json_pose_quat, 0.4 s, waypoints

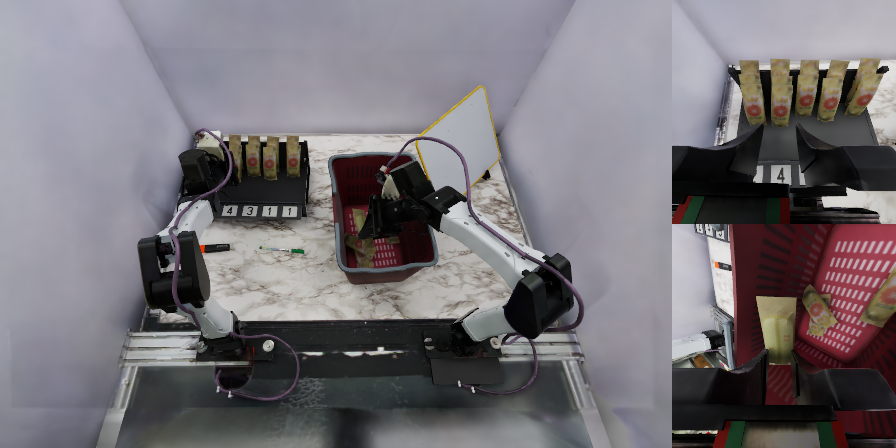R 248 -52 185, 24 62 -75, 25 -79 -57, 31. L 478 354 173, 93 -4 -35, -4 -100 1, 52. Camera -170 39 957, 50 -1 -87, -1 -100 0
{"right": {"position": [0.248, -0.052, 0.185], "rotation": [0.317, -0.932, -0.079, -0.158], "gripper": 0.031}, "left": {"position": [0.478, 0.354, 0.173], "rotation": [0.017, 0.822, -0.015, 0.569], "gripper": 0.052}}

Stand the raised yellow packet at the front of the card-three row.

{"right": {"position": [0.250, -0.048, 0.197], "rotation": [0.332, -0.923, -0.090, -0.174], "gripper": 0.026}, "left": {"position": [0.479, 0.353, 0.173], "rotation": [0.020, 0.821, -0.016, 0.570]}}
